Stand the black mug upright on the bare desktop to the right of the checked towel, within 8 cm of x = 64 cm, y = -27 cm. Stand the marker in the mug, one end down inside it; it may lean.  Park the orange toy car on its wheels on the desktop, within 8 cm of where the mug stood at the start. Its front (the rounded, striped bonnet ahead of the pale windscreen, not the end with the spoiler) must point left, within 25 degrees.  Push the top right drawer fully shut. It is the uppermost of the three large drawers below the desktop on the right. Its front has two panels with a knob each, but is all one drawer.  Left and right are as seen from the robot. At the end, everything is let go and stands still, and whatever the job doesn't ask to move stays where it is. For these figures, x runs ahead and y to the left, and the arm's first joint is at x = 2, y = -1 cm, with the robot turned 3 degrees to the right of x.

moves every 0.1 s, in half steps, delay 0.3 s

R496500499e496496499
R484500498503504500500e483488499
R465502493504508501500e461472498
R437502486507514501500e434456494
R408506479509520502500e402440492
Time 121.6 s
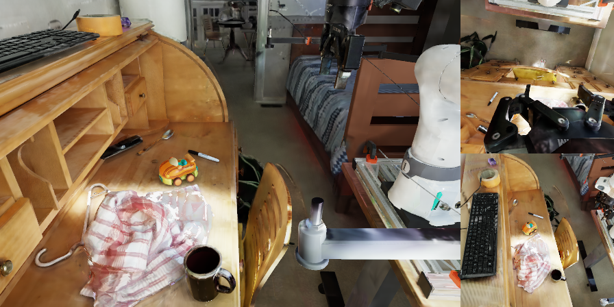C529 R555542406497600506505506400088e677471408

R384512470512524501500e371426490
R362524459513526500500e340422487
R348540445511528499500e316424486
R336558431508528499500e294434484
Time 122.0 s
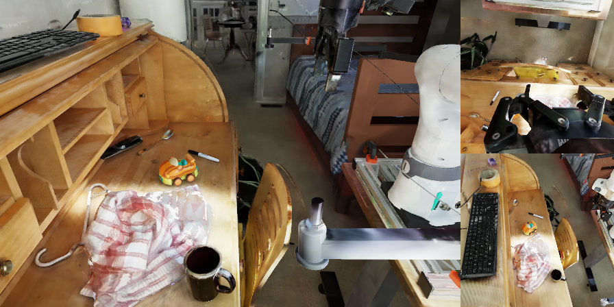C529 R549543404496600507499507400088e671468408

R329576417506530499500e278448482
R329596404503530500500e270468480
R333612393500530500500e266488478
R343628380496530502500e269510477
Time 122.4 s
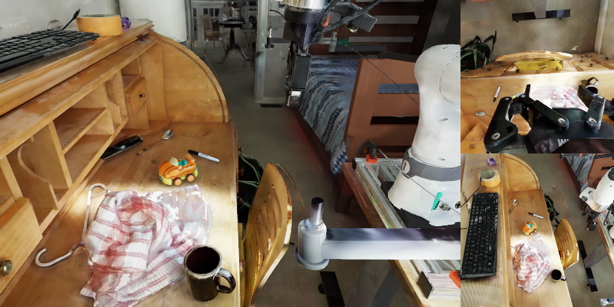C529 R528550395496599512484511402088e646458406

R355638374492530501500e278530476
R372642372490528500500e293546476
R388642377488528499500e310560477
R404634382488528499500e331568480
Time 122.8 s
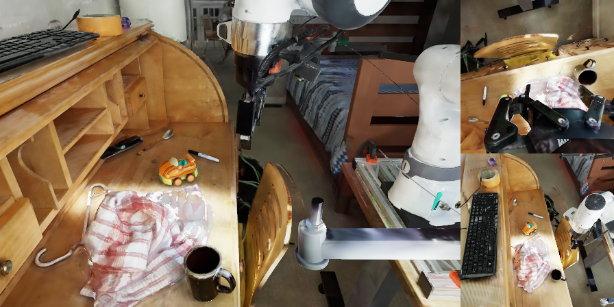C529 R510565381497599511471510405088e620456403

R420622395486526499500e355570484
R433602410487524500500e380566488
R447580431490520500500e409556493
R457550454492514501500e437540496
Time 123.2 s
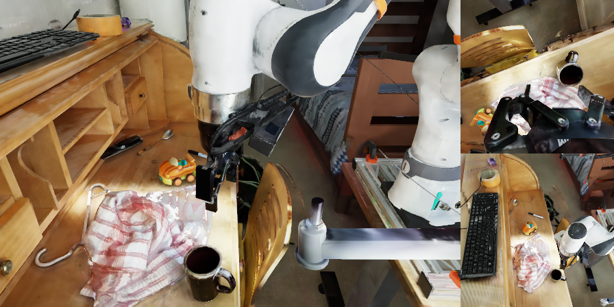C529 R498586363500600506459505409088e595462400

R468524473496508502500e464526500
R474504488498506503500
R479496494
R482492496
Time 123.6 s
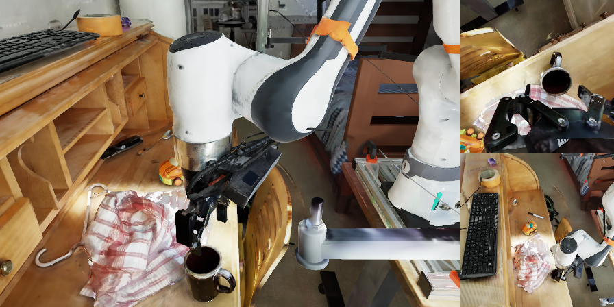C529 R492600352502600501452502412088e582470398

R487494497
R488496499
R490498500
R493500499
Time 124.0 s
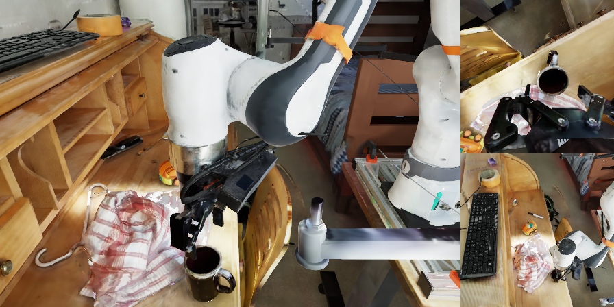C529 R491599352501600500451501413088e580471398

R496502499
hold
hold
hold
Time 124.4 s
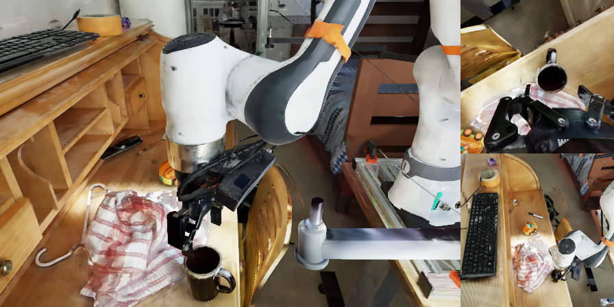C529 R490599352500600500450501413088e580471398

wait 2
R500522500
R500544500
R500568500
R503586500
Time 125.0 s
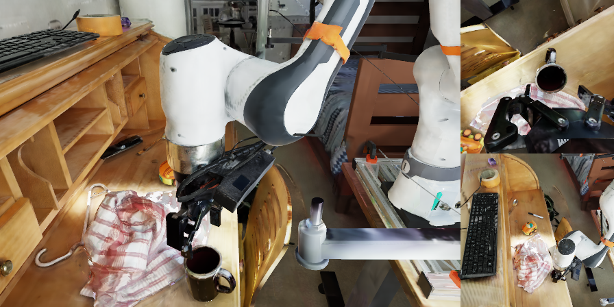C529 R490599351500600500450500413088e579472398

R502582501
R502574504
R499550504
R498530503
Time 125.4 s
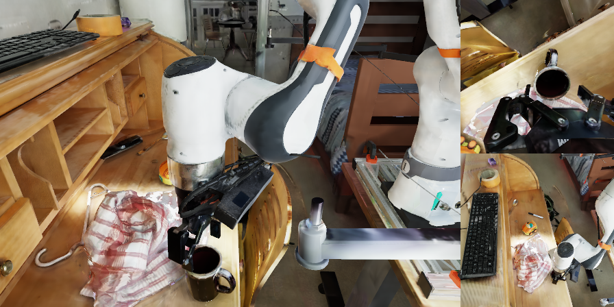C529 R490608351500600500450500413088e575475398

R498512503
R495502504
R496498505
R496498505
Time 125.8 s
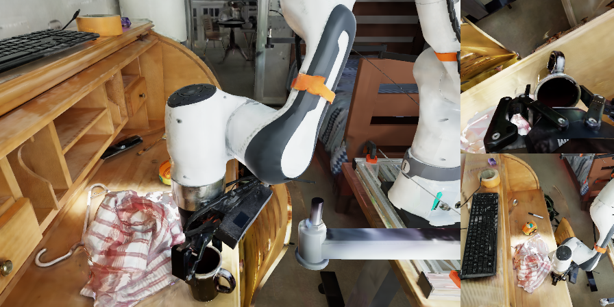C529 R490617351501600499450500413088e571479398

R498500506
R498500506
R499500504
hold
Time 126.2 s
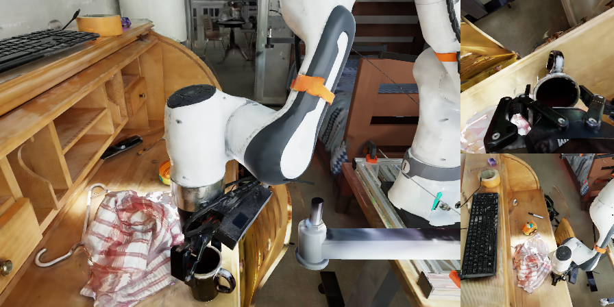C529 R490616351501600499450499413088e571479398

hold
R502498501500500500460
R502498501500500500460
R502498501500500500460
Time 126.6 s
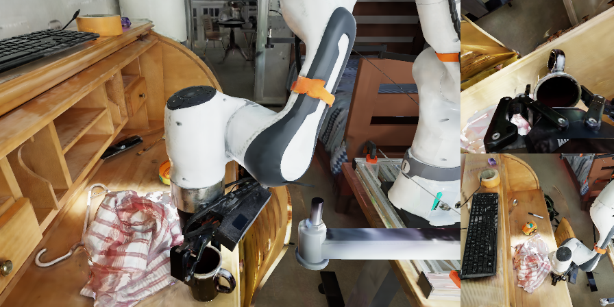C529 R489617351500600500450500413088e571479397

R502498501500500500460
R502498501500500500460
R503498500500500500460
R503498500500500500460
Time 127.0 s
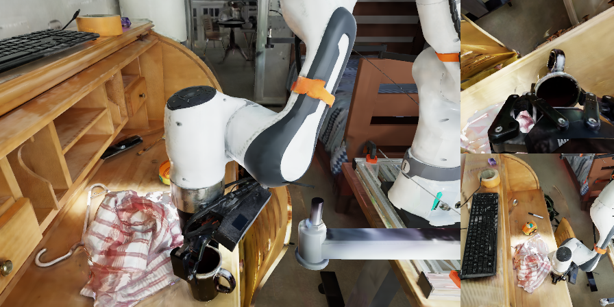C529 R489617351500600500450500413072e571479396

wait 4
R503470500
R503444500
R504402501
R509368502
R513390503
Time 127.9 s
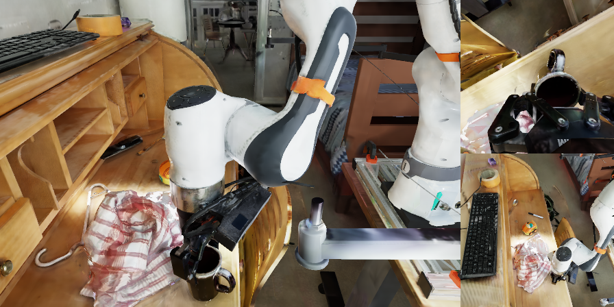C529 R489616351500600500450500413072e572478397

R515424504
R516464505498496493490
R516492505498496493490
R510502503496496495490
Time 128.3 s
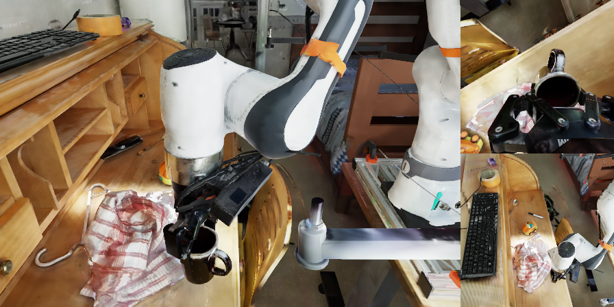C529 R488602351497600501449500414072e578473397

R503500502
hold
R498496496
R496496495
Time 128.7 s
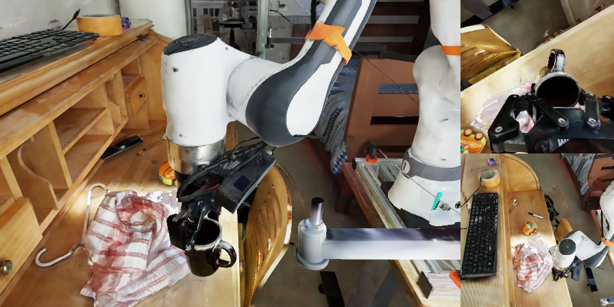C529 R490599352500600501450500414072e580471398

R498496496
R497496498
R496496499
R496496499
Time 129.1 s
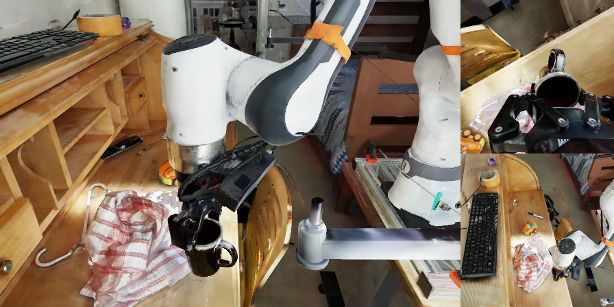C529 R490599351500600500450500413072e580471398

R497498500
hold
hold
hold
R493488525501498498490
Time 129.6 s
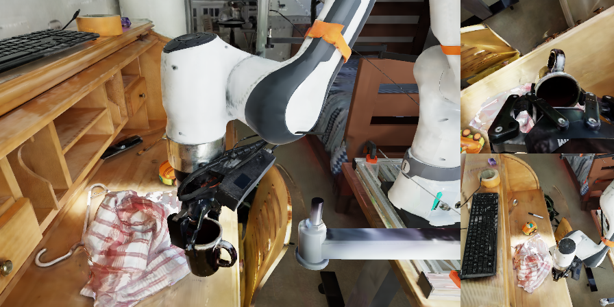C529 R490599351500600500450500413072e580471399

R488474551501496498490
R481468576500492500490
R477466594502490501490
R480470601502490501490
R491482574500492500490
R493490571500492500490
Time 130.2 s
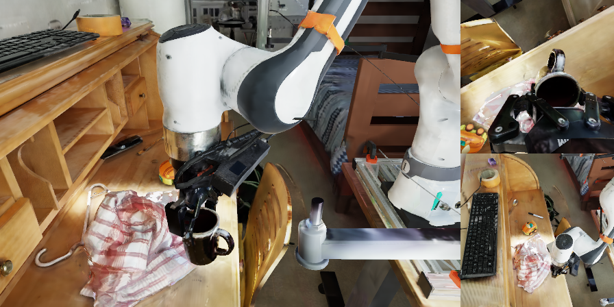C529 R487595359501600500453500412072e581470401

R493496573500492500490
R491498587500490500490
R495498572500492500490
R494500576502492501490
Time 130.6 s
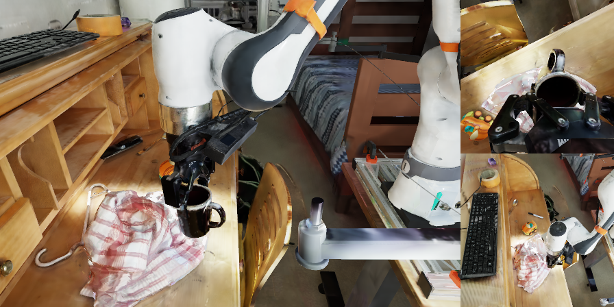C529 R484592370501600500455500410072e583469404

R494500579502492501490
R491500587502490501490
R494502569500492500490
R493502573500492500490
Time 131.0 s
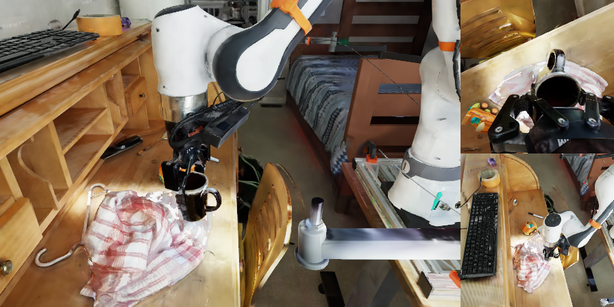C529 R482592381501600500459500409072e583468407

R491502577500492500490
R485502587500490500490
R487502569500492500490
R483502573500492500490
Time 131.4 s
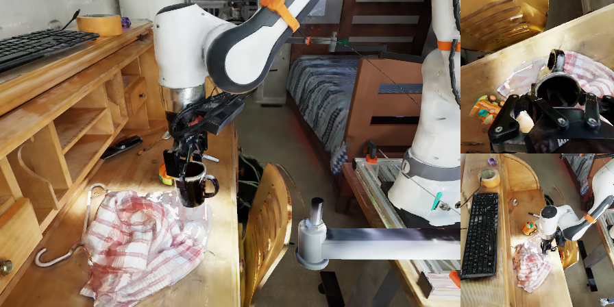C529 R480591394501600500463500407072e583468410

R481504574500492500490
R478506584500490500490
R478508567500492500490
R475510572499492502490
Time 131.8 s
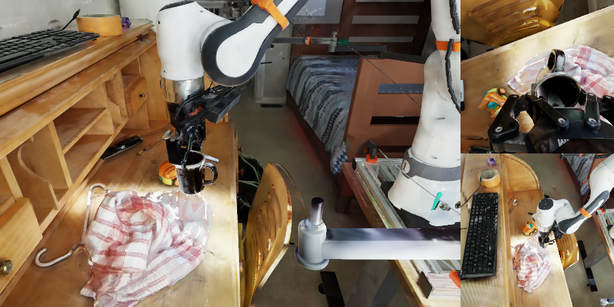C529 R479591404501600500466500406072e583468413

R472512575497492500490
R469514585498490499490
R474514569498492499490
R472514572500492500490
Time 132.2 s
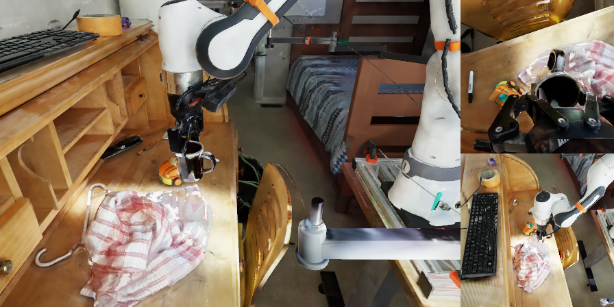C529 R476590416500600500470500405072e582469416

R472516575500492500490
R469514585500490500490
R473514570500492500490
R472514575500492500490
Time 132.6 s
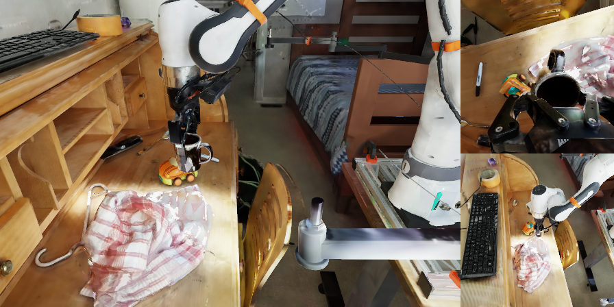C529 R474590427500600500473500404072e581470419

R471516579500492500490
R468514589500490500490
R472516572500492500490
R471516576500492500490
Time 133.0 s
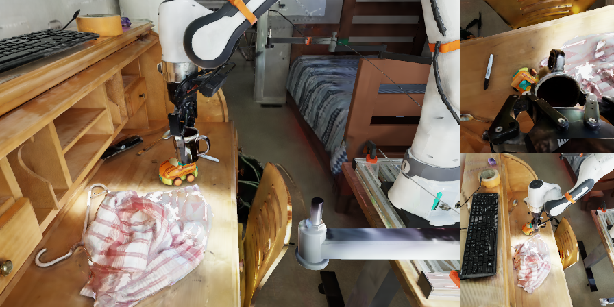C529 R472590437500600500476500403072e579472423

R469518579500492500490
R467516591500490500490
R471516573501492498490
R471518579501492498490
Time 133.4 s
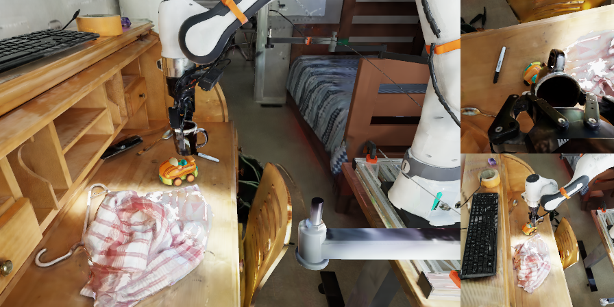C529 R470590449500600500479500402072e577475427

R469520582501492498490
R466522593500490500490
R471522576500492500490
R470530581500490500490
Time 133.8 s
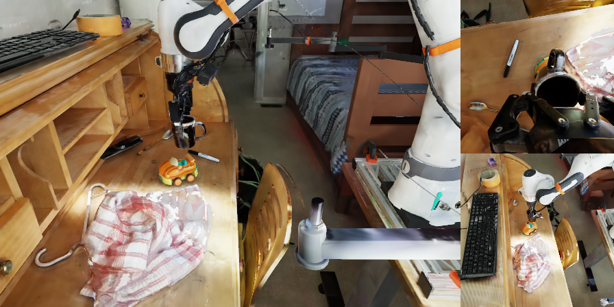C529 R467590461500600500483500401072e574479432

R469538585501490498490
R466542593503488500490
R471538573503492500490
R476562557503494500490
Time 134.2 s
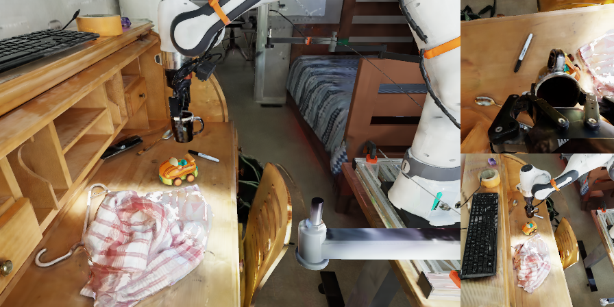C529 R465590470500600499487499401072e572483436

R481582541
R484594531
R483586528506498499490
R482578526506498502490
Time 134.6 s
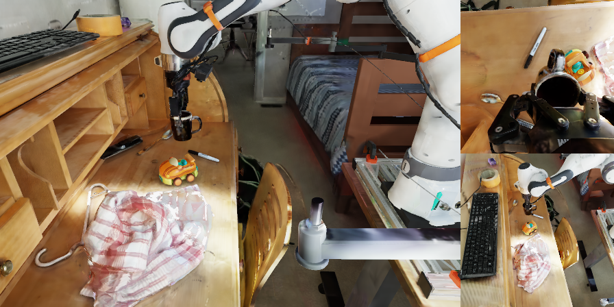C529 R462595479500600498490498401072e569490440

R480568525508498503490
R482558524509496505490
R483552522509496505490
R484546521509496505490
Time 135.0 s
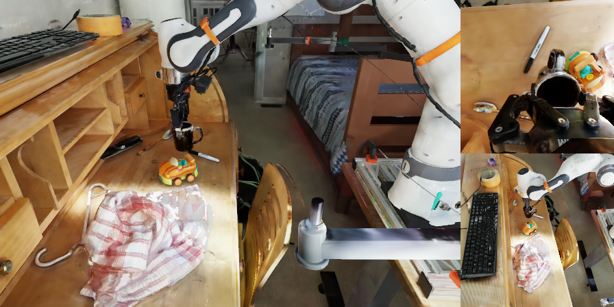C529 R463605480502600496490496401072e566495442

R485544519509498505490
R487542520508498503490
R487540520508498503490
R487540520508498503490
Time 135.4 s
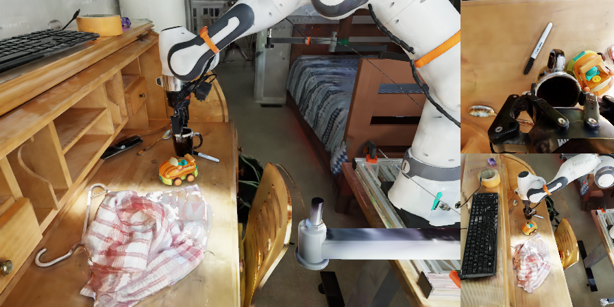C529 R462610481502600496490496401072e564498443

R487536520509498505490
R485532519509498505490
R488526519510498503490
R488524519509498502490
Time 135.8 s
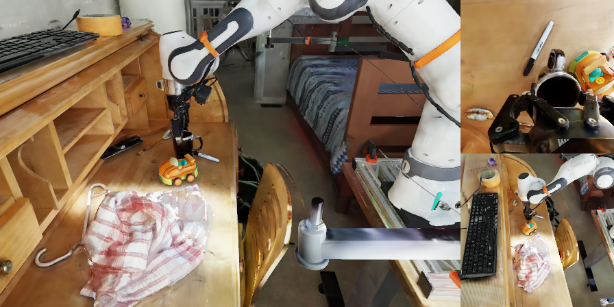C529 R462613481502600496490496401072e564499443

R488522519509498502490
R488522519509498502490
R489520514508498503490
R491516508
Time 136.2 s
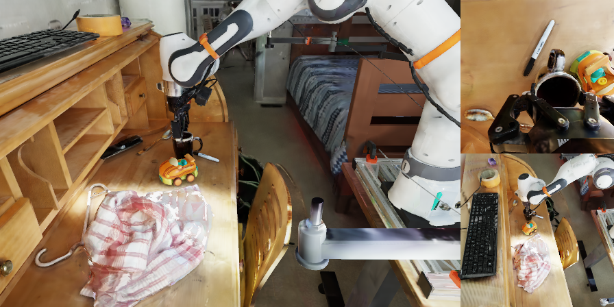C529 R462614481502600496490497401072e563500444

R495508504
hold
hold
hold
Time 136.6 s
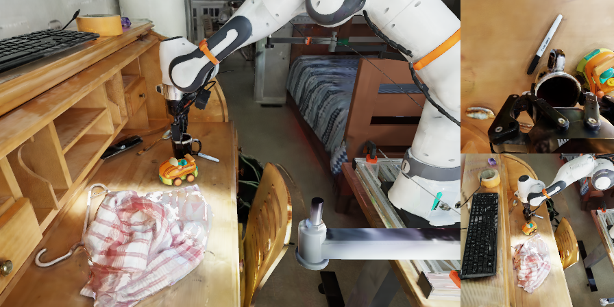C529 R461617483500600500492500400072e563502444

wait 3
R501498498500502500516
R501498498500500500516
R501498498500500500516
R502498497500500500511
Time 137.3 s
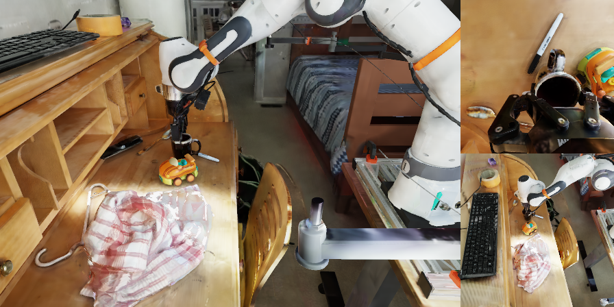C529 R460617483500600500492500400072e562502444

R505500496
R505502496
R505502496
R505502496
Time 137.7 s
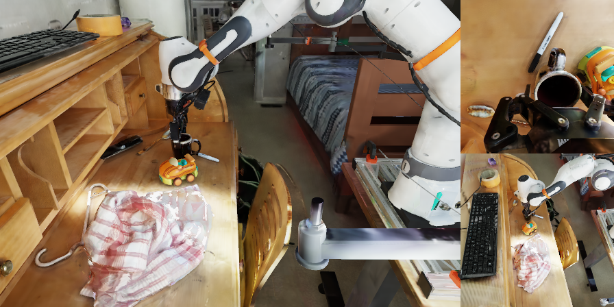C529 R460616484500600500491500400088e562502444

R505502496
R505502496
R505500496
hold
R501470498
R501442498
R503418487498496499500
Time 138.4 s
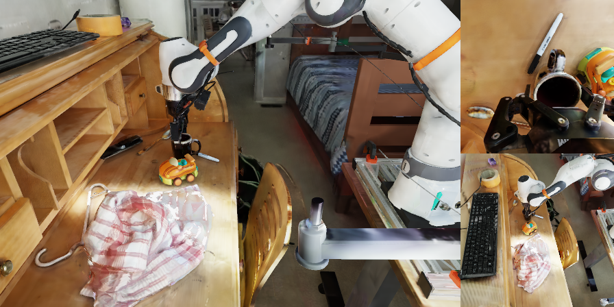C529 R460617483500600500491500400088e562502444

R510404475497490498500
R518426458496476495500
R522454449496462495500
R528486441496452495500
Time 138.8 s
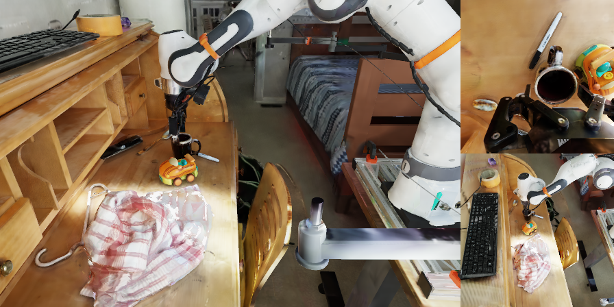C529 R459610483498600501492501400088e564499443

R529506437496446495500
R526512437498444496500
R522510439498444499500
R516504459497458500500
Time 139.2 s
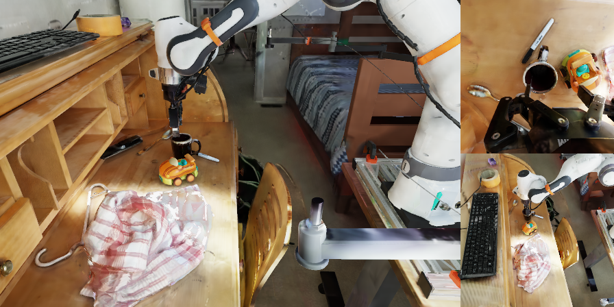C529 R460602476499600501507501400088e566492440

R515502464497462500500
R513500470497464500500
R511500470497464500500
R506498479496472502500
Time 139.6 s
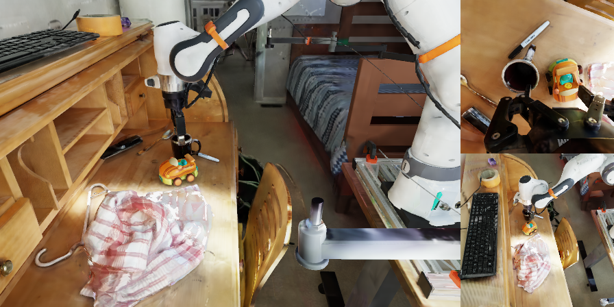C529 R463605466501600501531501405088e568489438

R504498482496476502500
R505498486498478503500
R504500488498478503500
R504500485499478502500
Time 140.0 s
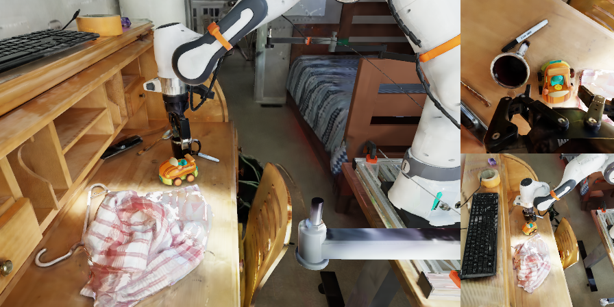C529 R464605461501600501543500410088e568488437

R504498485497478500500
R503498487497478500500
R502496491496482502500
R500496497498488503500
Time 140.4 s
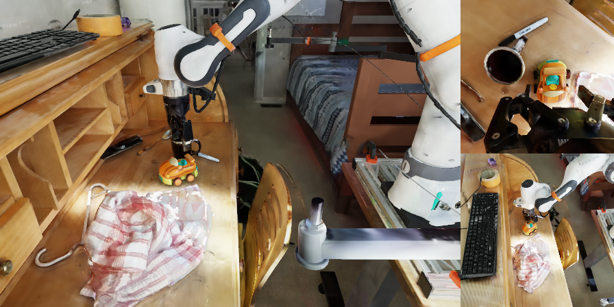C529 R464606458501600501550501413088e569487437

R500496503498490503500
R498496506498492503500
R498496506497494500500
R498496506497494500500
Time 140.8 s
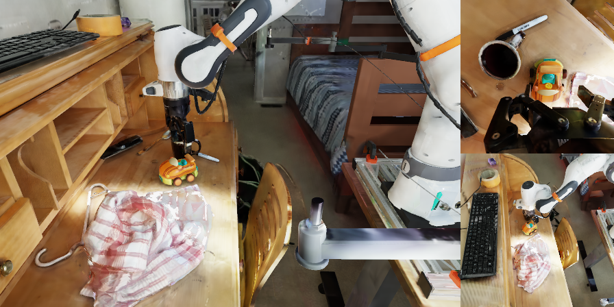C529 R465606456501600501555500416088e569486437

R498496506
R498496503
R497498500
R497498498
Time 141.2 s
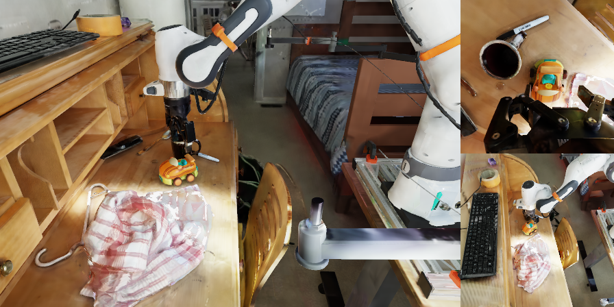C529 R465606457501600501557500417088e570486437

R497500498
hold
hold
hold
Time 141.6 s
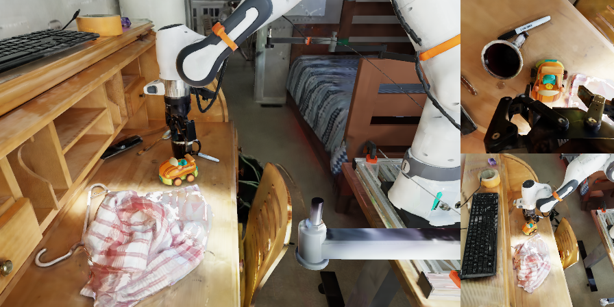C529 R465606457500600500558500418088e570486437

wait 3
R500524497
R497546498500502500500
R497570498
R493588499500504503500
R488586503502504504500
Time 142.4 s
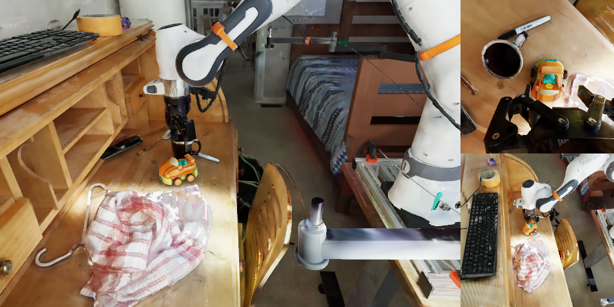C529 R465607457501600500558499418088e569487438

R485578506504504505500
R484556508505504504500
R483536509506504505500
R483518509506504505500
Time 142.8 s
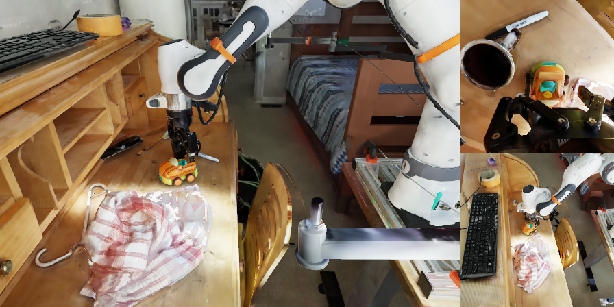C529 R466617456502600498557497418088e567491439

R484510511508502506500
R487506510508502506500
R487506510506502505500
R488508509508504503500
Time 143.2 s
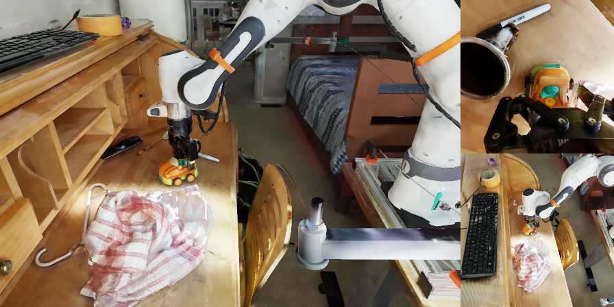C529 R466622455502600497557496418088e565494440

R488508509508504503500
R491508505506502505500
R495506504
R499504502
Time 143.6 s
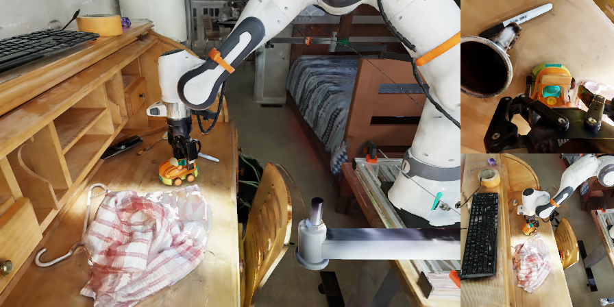C529 R465622456502600498557497418088e565494440

R503502502500502500460
R504500501500502500460
R503498500500500500460
R504498498500500500460
